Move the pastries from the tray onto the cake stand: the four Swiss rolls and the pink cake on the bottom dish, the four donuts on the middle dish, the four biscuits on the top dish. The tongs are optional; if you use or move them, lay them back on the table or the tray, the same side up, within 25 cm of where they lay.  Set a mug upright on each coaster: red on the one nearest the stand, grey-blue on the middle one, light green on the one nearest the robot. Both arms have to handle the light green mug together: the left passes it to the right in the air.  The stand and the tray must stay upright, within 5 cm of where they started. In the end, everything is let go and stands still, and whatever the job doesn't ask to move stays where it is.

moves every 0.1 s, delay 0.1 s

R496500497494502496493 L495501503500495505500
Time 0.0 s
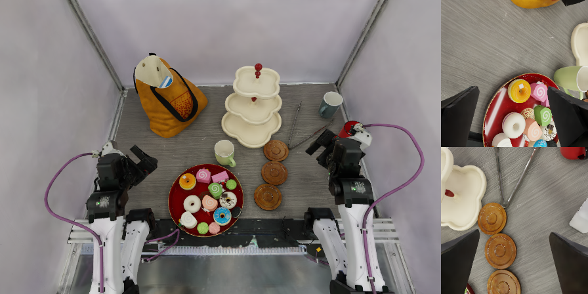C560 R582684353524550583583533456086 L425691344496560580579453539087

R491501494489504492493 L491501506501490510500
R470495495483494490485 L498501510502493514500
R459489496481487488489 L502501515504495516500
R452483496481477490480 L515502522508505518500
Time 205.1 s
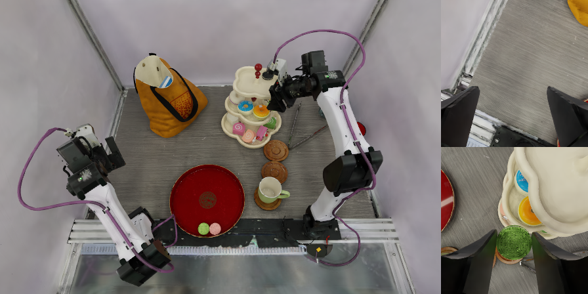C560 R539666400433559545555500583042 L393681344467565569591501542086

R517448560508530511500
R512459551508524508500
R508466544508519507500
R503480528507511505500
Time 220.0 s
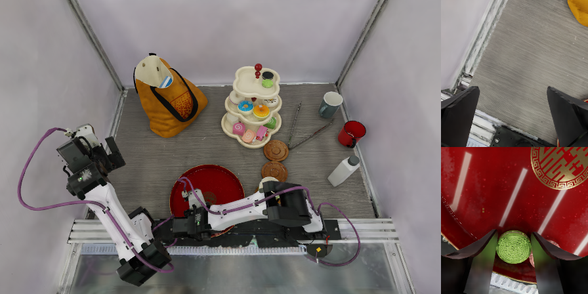C560 R473737304481588545592500538041 L393681344467565569591501542086

R498495502
R498496502
R498496502
R499496502
R499497502
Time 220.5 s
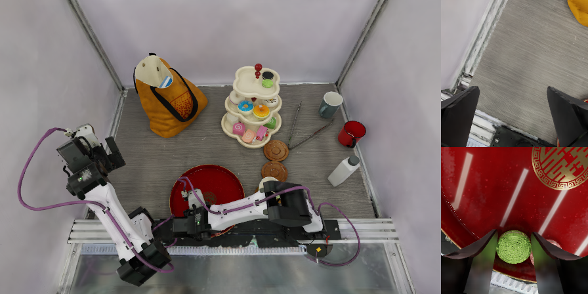C560 R472737304481587545592501538041 L393681344467565569591501542086

R499498502
hold
hold
hold
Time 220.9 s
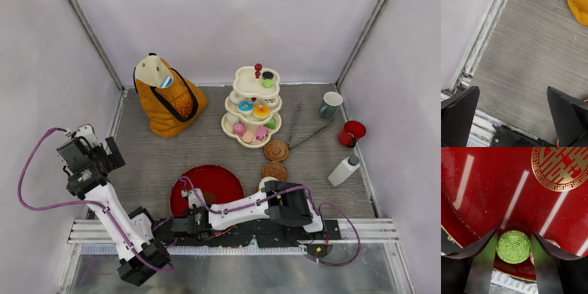C560 R472736305480587546592501538041 L393681344467565569591501542086

hold
R504492500500500498500
R508483500500500496500
R508471500500500496500
R508462500500500497500
R510460505501499498500
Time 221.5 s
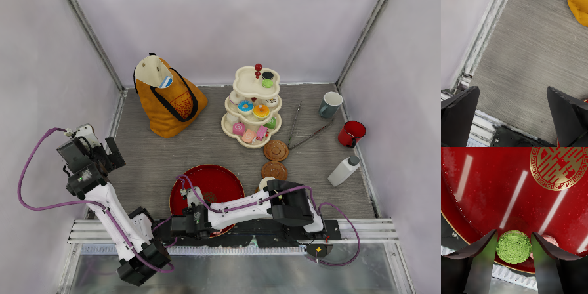C560 R472729305480587546592501538041 L393681344467565569591501542086

R513463511502498498500
R523461526504497497500
R529457541506496497500
R535452555508496498500
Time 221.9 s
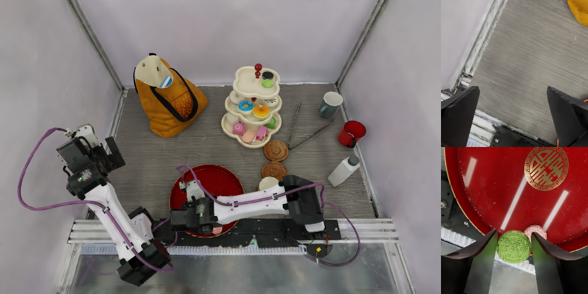C560 R474715310477585547591502540041 L393681344467565569591501542086

R539452562509496499500
R543459562509495497500
R543467561508494496500
R542471560508494495500
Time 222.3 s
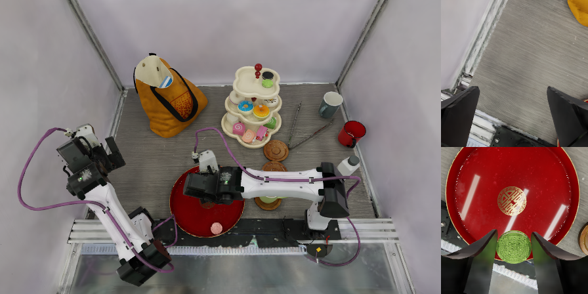C560 R486696330473579555591504540041 L393681344467565569591501542086

R539472559507493496500
R535471557506492498500
R531470556505491499500
R526467556505490501500
